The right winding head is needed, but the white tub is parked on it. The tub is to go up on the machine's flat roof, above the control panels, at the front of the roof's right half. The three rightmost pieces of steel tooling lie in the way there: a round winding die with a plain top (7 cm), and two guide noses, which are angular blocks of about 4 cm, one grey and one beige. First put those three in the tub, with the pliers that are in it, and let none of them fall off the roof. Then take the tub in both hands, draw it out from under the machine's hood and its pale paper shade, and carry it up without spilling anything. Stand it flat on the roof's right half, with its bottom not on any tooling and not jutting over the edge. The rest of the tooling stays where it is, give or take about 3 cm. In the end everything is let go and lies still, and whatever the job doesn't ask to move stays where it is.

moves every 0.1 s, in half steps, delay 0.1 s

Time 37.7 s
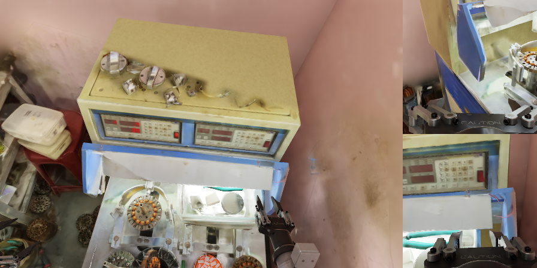C557 R560673308498545589600508498045e611618167 L393690291550547573580507441101e354662147

L597414589526512486500e455498587
L616398592529514483500e457494602
L626388589530512479500e459490613
L636380581527512476500e465484624
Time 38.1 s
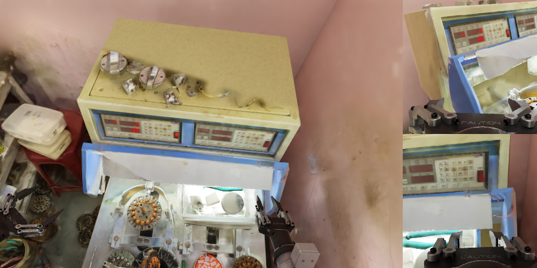C557 R560673308498545589600508498045e611618167 L414669310560524576577510437101e346660167

L645376573523512473500e472474637
L648376562518510471500e482464643
L651382553512508469500e495456646
L654392542505506468500e508446650
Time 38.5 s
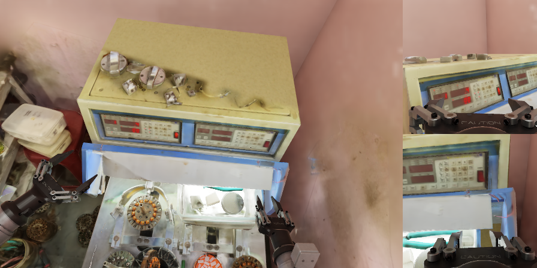C557 R560673308498545589600508498045e611618167 L443643324567500575575501433101e343654194

L654410532500504471500e524436648
L652430522492502473500e540430645
L649456515485498479500e554418638
L641486508478494484500e568412626
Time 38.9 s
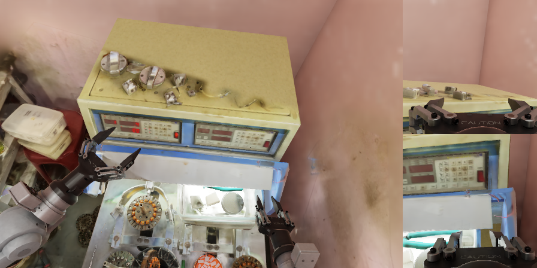C557 R560673308498545589600508498045e611618167 L469628331565490575574485434101e348642220

L635512497476492491500e582410613
L623536490473490498500e593406599
L606560481470486502500e602406584
L588576473471482508500e609408568
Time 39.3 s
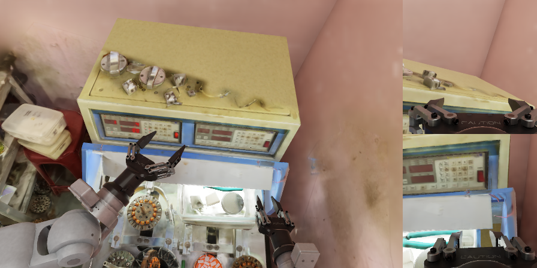C557 R560673308498545589600508498045e611618167 L497633331556504582579467448101e368621244

L568590465470480515500e612414554
L544598460471478519500e613418539
L523596456476476522500e612424525
L504594454481476525500e610432515
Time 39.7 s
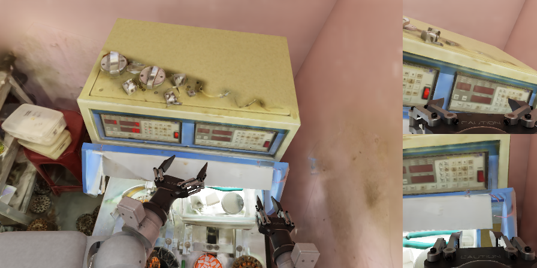C557 R560673308498545589600508498045e611618167 L505651325542524587588467467101e387606253

L488586454483476526500e604442506
L474576455485474524500e594450500
L470562457489476523500e585460496
L468550464492480520500e572468493
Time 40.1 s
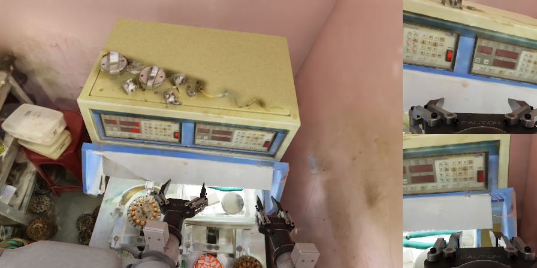C557 R560673308498545589600508498045e611618167 L501669315517542589598482490101e409594255

L469538470495484515500e556474492
L475526479496488511500e541482491
L485516487498494509500e523490495
L493504495e510496498
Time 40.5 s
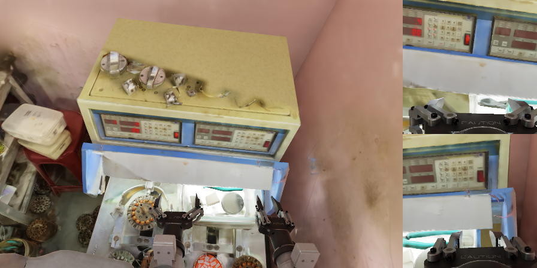C557 R560673308498545589600508498045e611618167 L496675310506546589599490499101e418590253

hold
hold
hold
hold
R501514512500500500493 L500514510500500500460
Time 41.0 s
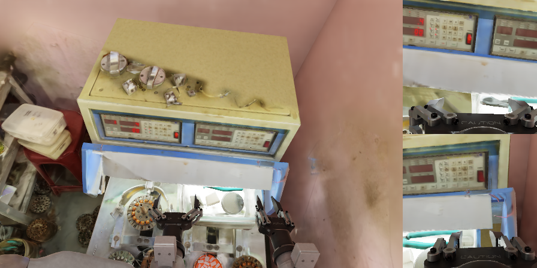C557 R560673308498545589600508498045e611618168 L496675310505546589600491499101e419591254

R500526520500500500493 L502524518500500500460
R503530524498500500495 L500528520500500500460e498536529
R503516516 L501514514502500498465e491532526
R503510514 L500512510500498498477
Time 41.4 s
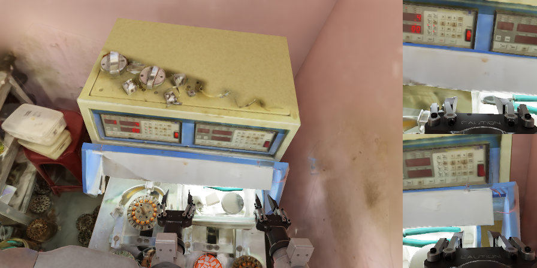C557 R560678311498546589600508499039e610616172 L496679313505545589600491499056e419593256

R501508514 L504508511500500498487
R501510514 L503512512
R501506512 L500510510
R500506510 L500508510e497518513
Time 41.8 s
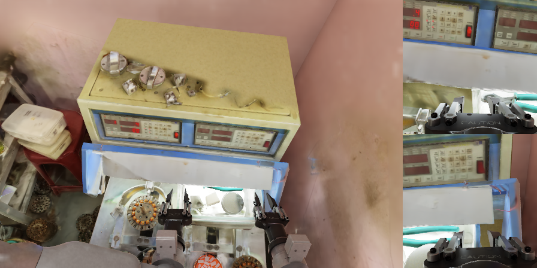C557 R560681313498546589600508498039e609615175 L496681314505546589600491499039e419596259

R500504510 L500506510e497518513
R502504510 L499508506
R502502510 L502504508
R500502508 L502506508
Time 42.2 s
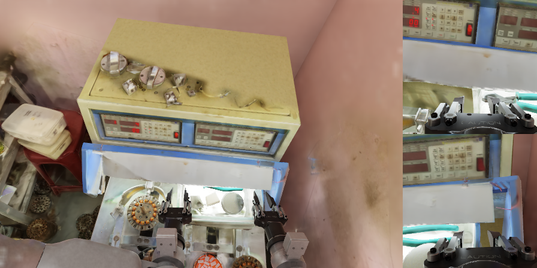C557 R560683315498546589600508498039e609615177 L496683316505546589600491499039e418598260

R499500506502500502461 L501504506500500500462
R501496504502500502461 L501502504500500500462
R502496502500500500473 L500500502500500500472
R502496502500500500492 L500500502500500500492
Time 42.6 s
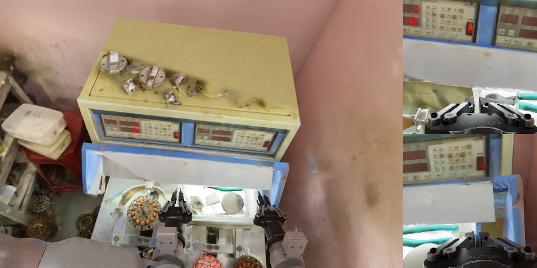C557 R560683315497546589600508499003e609615178 L496684316505546589600491499003e419599260

R500496502
R500496502
R500496502
R500496502
R500496502
R500496502
R500496502
R500496502
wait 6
R500490498 L502492498
R499482496 L501484496
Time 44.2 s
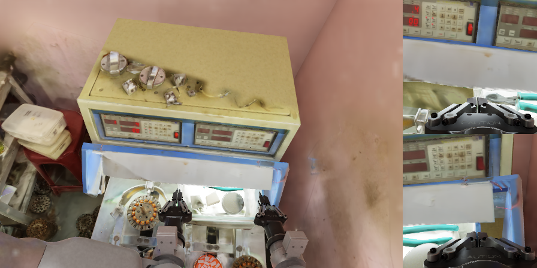C557 R560683315497546589600508499003e609615177 L496684316505546589600491499003e418599260

R499482476500502500498 L501484477
R499484455502504500498 L500486461500504500498
R497490441500506500498 L500490453
R497492441 L500488453500506498498
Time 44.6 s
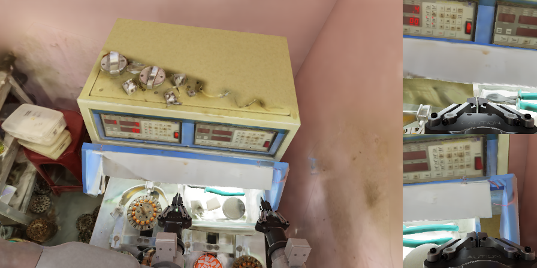C557 R561681309499547588600508496003e610618171 L496683311506547588600491498004e418597259

R500488443500506500498 L502484454500506498498
R500488443498506502498 L503484456498506498498
R500482445498506500498 L505480458498506498498
R503480446500508500498 L506476462500506500498
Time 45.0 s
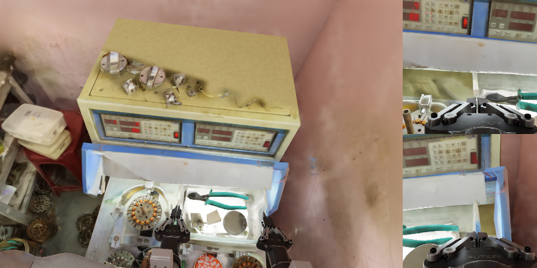C557 R561680296503550587599508492003e613628159 L497681301511550586599491493003e416595257

R502466453502508500498 L505464468500506500498
R501458457502506502498 L504454472500508500498
R500442471504506501497 L505442485503506497498
R499436484506506499498e500514490 L502436491505504497498
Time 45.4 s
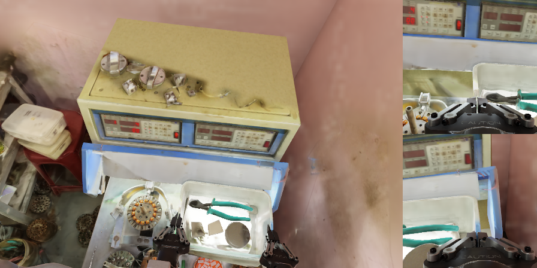C557 R562674287507551586599509486003e614637152 L497674295515550585599491488003e412593254

R498432492508504498498 L502432498506504499498
R499434494508502498497 L502432500506504499498
R502456498506502499497 L504456501
R502476502e497488497 L505476503
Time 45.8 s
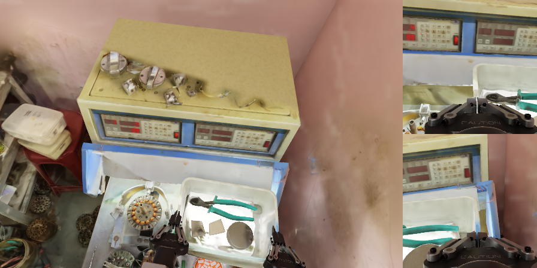C557 R561664285509549587598509485003e614638151 L497665295516548586599491486003e407591251

R500492502e498488498 L502490502
R500492502 L502492502
R500494502 L502492502
R500494502 L502492502
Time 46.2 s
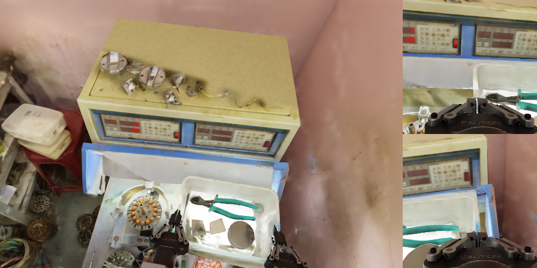C557 R561663285510548587598508484003e614637151 L497664295517548586599491486003e406590250

R500494502 L502492502
R500496502 L502494500
L502494500
L502496500
hold
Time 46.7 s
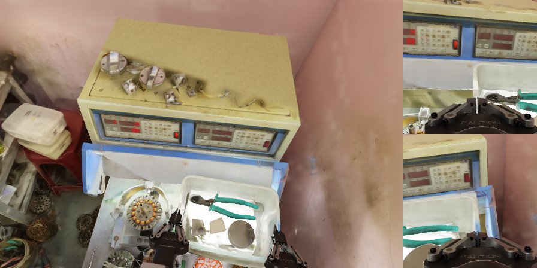C557 R561662286510547588598509484003e614636151 L497663295517547586599491486003e405590250

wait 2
R500476500 L503476503502502500498
R500452500502504500498 L504452507
R504438509503504497498 L505438515503504497498
R505442515 L507442521
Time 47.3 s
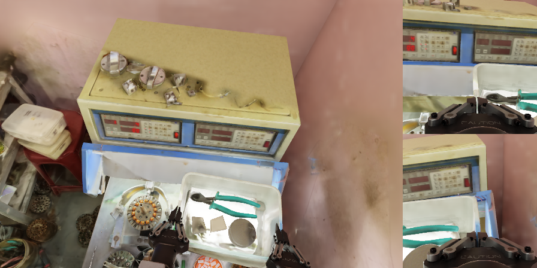C557 R561657286511547588598509483004e613633151 L498658296517547587598492485004e403590248

R505448523502502500497 L508448529
R508450529 L510450535502502498498
R507452533 L508452537
R508454535500502500498 L508452537500502498498
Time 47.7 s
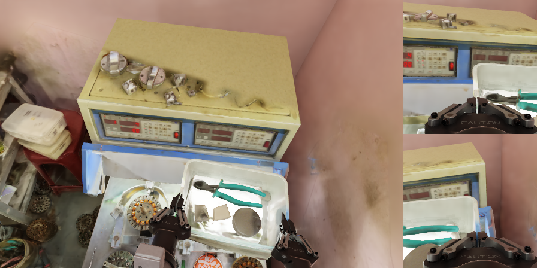C557 R562646290512545588598508482003e611622153 L499648302519546587598491483004e398590247

R508456535 L508452539
R508456535500504500498 L508452539502502500498
R508456535 L508452539
R508456535 L508452537500502498498
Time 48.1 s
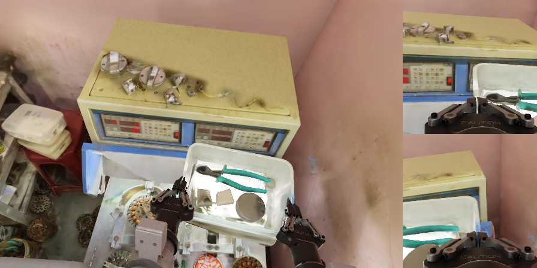C557 R564636298514545588598508480003e607610157 L500638310520546586598492481004e396591246

R508454535 L508450537
R508454535500502500498 L508450537e498512511
R508456537 L508450539502502498498e501512512
R510458535498504500498 L508454539
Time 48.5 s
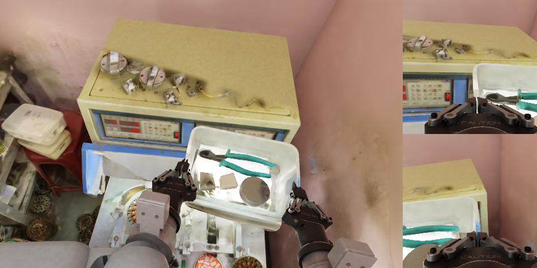C557 R565628304515545588598508479003e603603161 L502630317522546586598491480004e396591246

R510456535 L508452539
R510456535e486476530 L508452539500502500498
R510458537e486480530 L508452537
R508458535500502502498 L508454537e510510516
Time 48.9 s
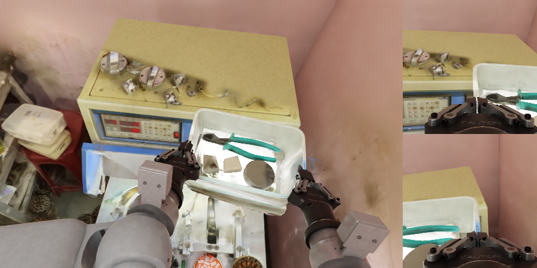C557 R566619311516545588597508478003e599596167 L503620326523546586597492478003e397592248

R510458539 L509454541502500498498e512514520
R511462543 L509458543
R511470549 L508468547
R511478553 L509474549
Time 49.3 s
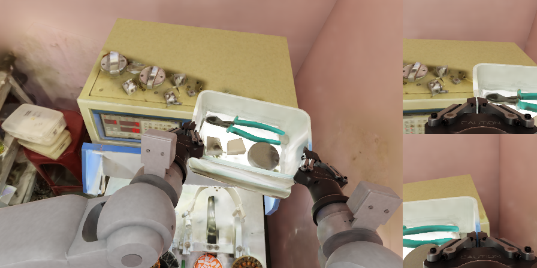C557 R567611320516545588597508478003e595592173 L505612334524546586597491478003e400593251

R512490557 L509486549
R513496559498498500498 L509494549500496500498e526518525
R515502560e492502549 L508500547e529522529
R515504558500498500498e494504548 L510500547500496500498
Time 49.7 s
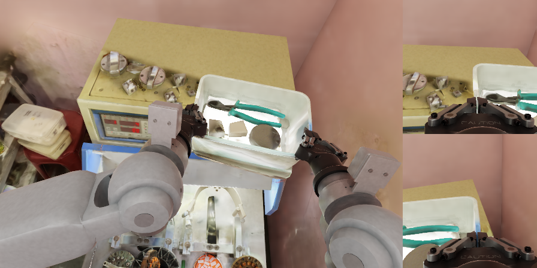C557 R569609331515545588597508479003e592590181 L506611344522546586597491480003e405595254

R513502561500496500498 L508498547502496498498
R515504560 L511500549502496500498
R513506561498498500498 L509502549500496500498
R513506559500496500498 L508500547500496500498
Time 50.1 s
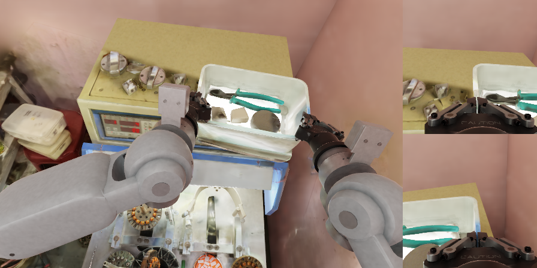C557 R571609343512545588598508482003e590590190 L507611354520545587598491483003e410598258

R515504558 L510500547500496500498e533518521
R513506559498498502498 L508500547502496500498e533520521
R513504561498496500498 L509500549502496500498
R513502559 L508498547502496500498
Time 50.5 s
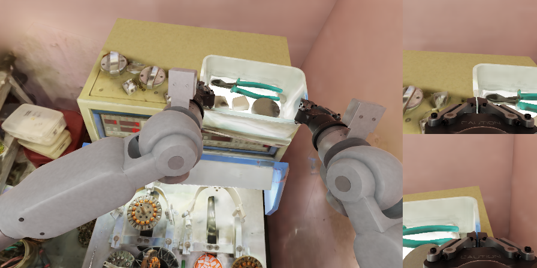C557 R572610353510545589599508485003e586590198 L509611363518545588598491485003e416600261

R513504559500498502498e465496546 L508500547500496500498
R513506559500498502498e461496547 L509500549500494500498
R515504560500498500498 L511500549
R515504558500498500498 L511502549500496500498
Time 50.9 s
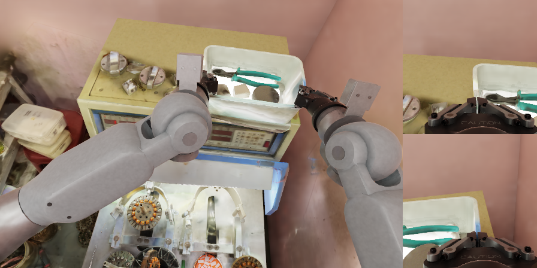C557 R574610366507544589599508488003e580591209 L510611374515545588599491488003e424602263

R513506559500496500498 L506502548500496500498
R514504556 L510500545502496500498
R508502535e465502536 L504498530
R508506529e468502530 L503502524
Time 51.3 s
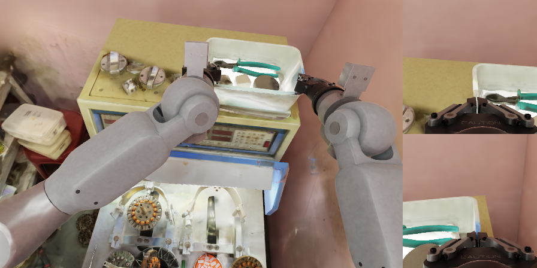C557 R575611376505544590599508490003e574594219 L511612382513545589599491491003e432604264

R511506530500498500498 L507502523500498500498
R511508530 L507506523
R511508522 L508506519
R506508517 L503506514
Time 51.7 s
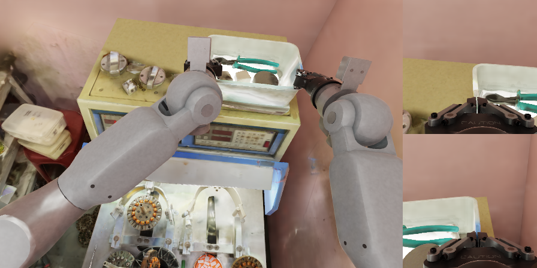C557 R576612381504544590599508492003e570596224 L512613387512545589599491491003e436605265

R506510511 L504508509502498500498
R506512509 L503510505
R507508505e489498506 L505504503
R505506505e489496504 L503504503
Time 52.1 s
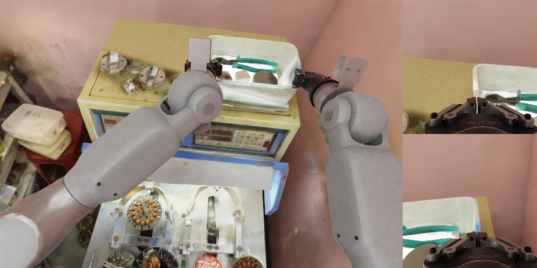C557 R576614383503544590599509492003e569597226 L512615388511545589599490492003e437606265

R507506503 L504504501
R505506503 L504504501
R505510503 L502506502
R504510501 L502506502
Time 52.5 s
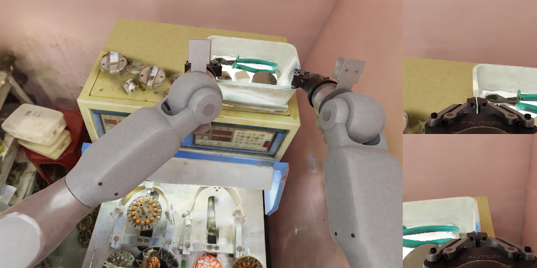C557 R576615384504544590599508492003e568597227 L512617389511544589599490492003e437607266

R504506501
R504504499
R504504499
R504504499
R504504499
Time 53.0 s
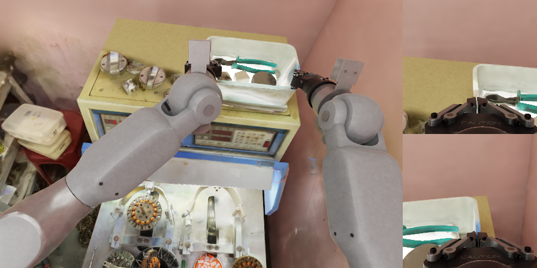C557 R576616384504544590599508492003e568597227 L512617389511544589599490492003e437607266

R504502499
hold
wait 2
R502500500500500500534 L502502498500500500534
R502500500500500500534 L502502498500500500534
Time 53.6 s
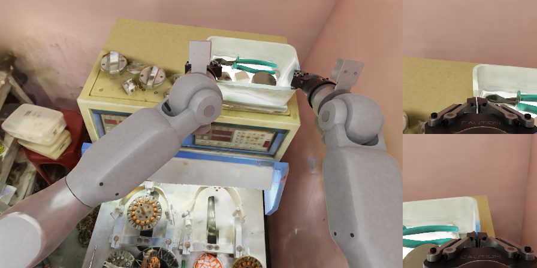C557 R577615384504543590599508491009e568597227 L513616389511543589599490492008e437607266

R500506500498500500527 L498504500498500500528
R498516500496498501509 L495508503498500500510
R498514500 L497506503
R500508500 L498506502
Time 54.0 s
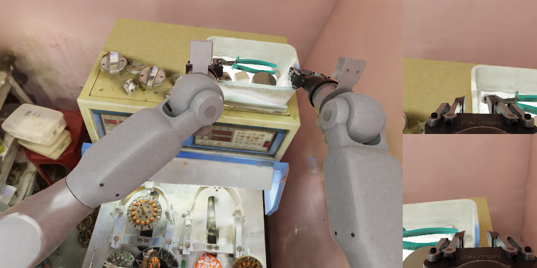C557 R577615384504543590599508492036e568597227 L513616389511544589599491492036e437606266

R500504500 L498502500
R500504500
R498488482 L497484484
R497470466 L499470466
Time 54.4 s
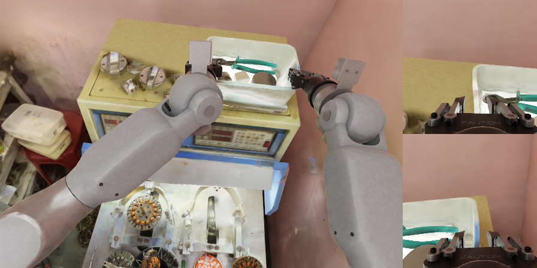C557 R577615383504544590599508492036e568597226 L512616388511544589599490492036e437606265

R497450458 L501452457
R493450460 L502452461
R493450467 L501452467
R494450471 L498450470
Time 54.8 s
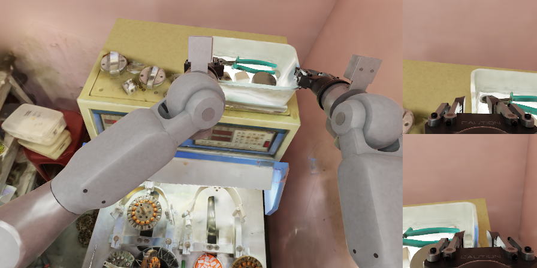C557 R577607376504544590599508492036e570592220 L512608381511544589599490492036e434602263

R494466483 L498470482
R496484493 L501488494
hold
hold
